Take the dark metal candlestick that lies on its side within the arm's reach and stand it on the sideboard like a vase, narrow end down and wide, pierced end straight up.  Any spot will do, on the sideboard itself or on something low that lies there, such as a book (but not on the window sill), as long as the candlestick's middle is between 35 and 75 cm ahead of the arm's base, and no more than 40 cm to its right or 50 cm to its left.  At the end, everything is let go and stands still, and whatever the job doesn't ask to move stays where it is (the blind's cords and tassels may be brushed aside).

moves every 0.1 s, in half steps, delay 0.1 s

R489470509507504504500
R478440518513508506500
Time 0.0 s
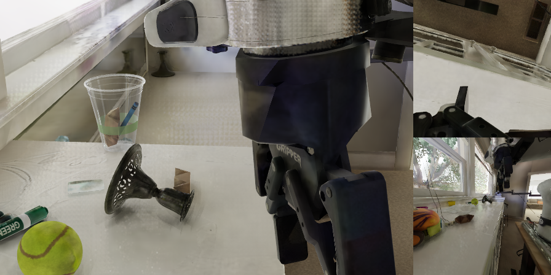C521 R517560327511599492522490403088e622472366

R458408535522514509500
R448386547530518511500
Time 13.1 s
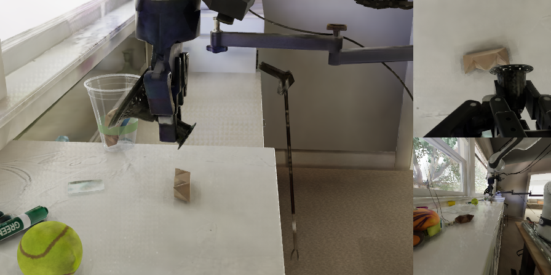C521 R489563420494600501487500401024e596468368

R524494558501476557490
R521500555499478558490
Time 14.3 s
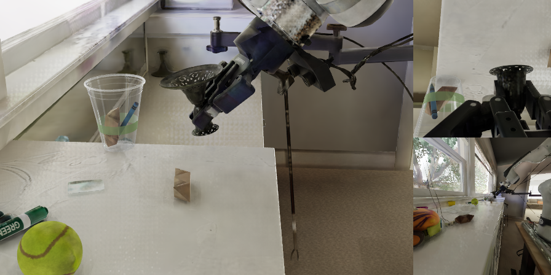C521 R496571447431571484519497402024e617473386

R490524499494492534490
R489520496496496528490
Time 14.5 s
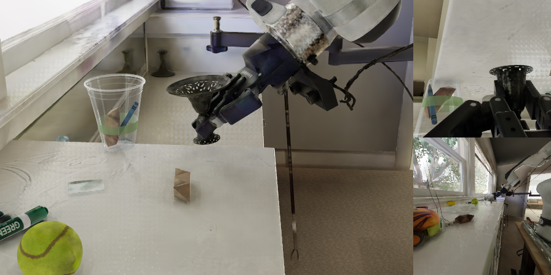C521 R496575448425563479524497403024e621477393

R488522498495498524490
R490524499497500518490
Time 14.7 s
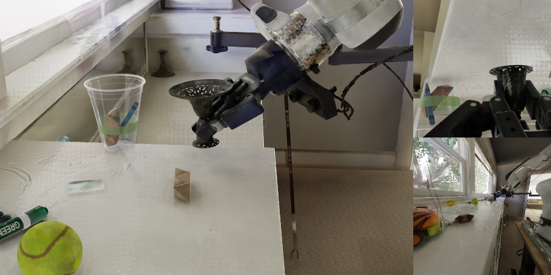C521 R496576448423560477526497404024e623479396

R489522501498502514490
R491518501499504510490
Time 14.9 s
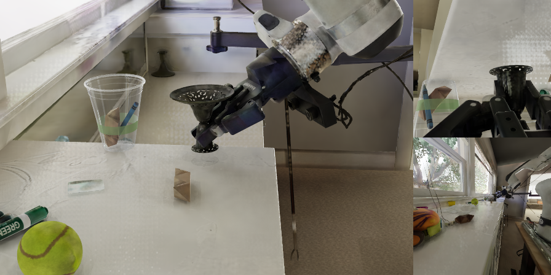C521 R496577448422558476527497404024e624480398

R491518501500504508490
R493520502500504506490
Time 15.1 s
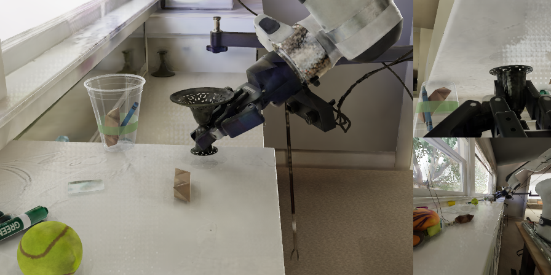C521 R496578448422557476527497404024e624481399

R493522502500504506490
R493522502500504506490
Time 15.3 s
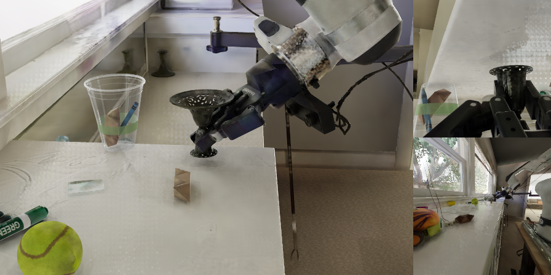C521 R496580447422558476527497404024e624482400

R493516502500504506490
R493512502500504508490
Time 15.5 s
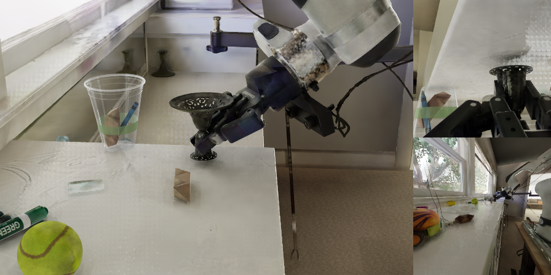C521 R496580447422558476527496404024e624482401

R494508505500506508490
R494508505500506508490
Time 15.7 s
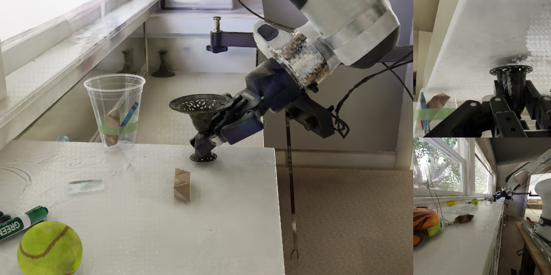C521 R495581447422557475528496404024e624482401

R494506505500506506490
R495508503500504506490
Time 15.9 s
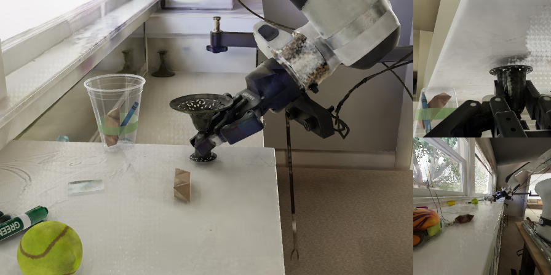C521 R495581448421557476527497404024e624482401

R496508499500504506490
R497506497
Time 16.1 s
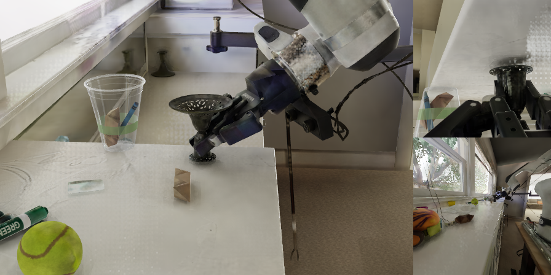C521 R495581448421556477526497403024e624483402

hold
hold
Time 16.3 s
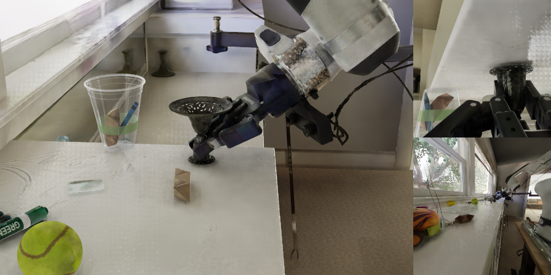C521 R495582448420555477525497403024e625484403

hold
hold
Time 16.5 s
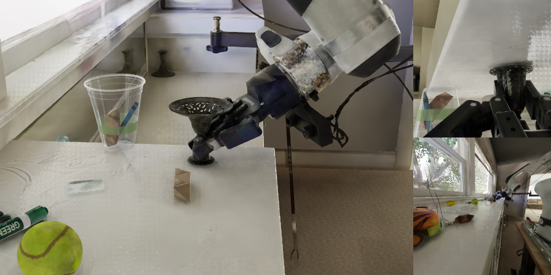C521 R495582447419554477525497403024e626485404

hold
hold
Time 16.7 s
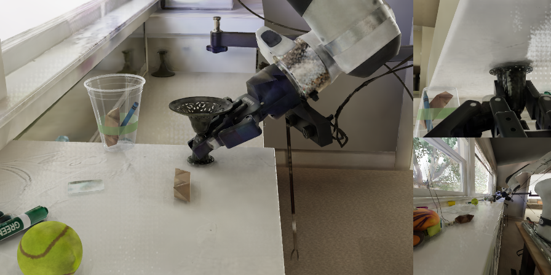C521 R495582447419554477525497403024e626485404

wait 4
R501500502501498498533
R501500502501498498533
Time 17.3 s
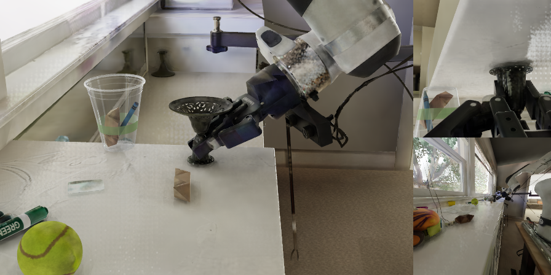C521 R495582447419554477525497403024e626485404

R501500502501498498533
R502500501501498498524
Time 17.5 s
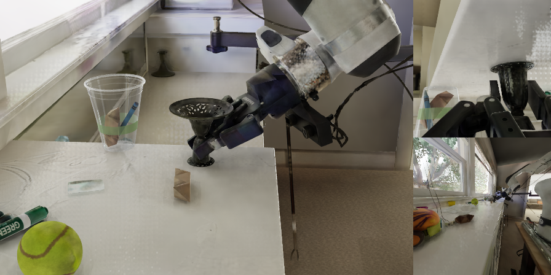C521 R495581448419554478525498403042e626485404

R502502499501498498514
R502502499
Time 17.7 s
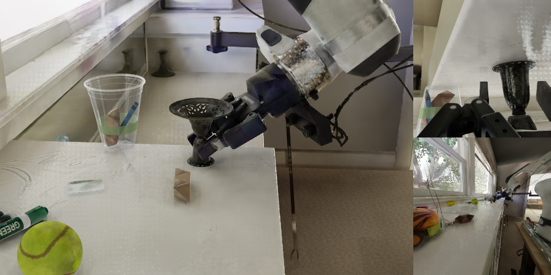C521 R495581448419554478525498403057e626485404

hold
hold
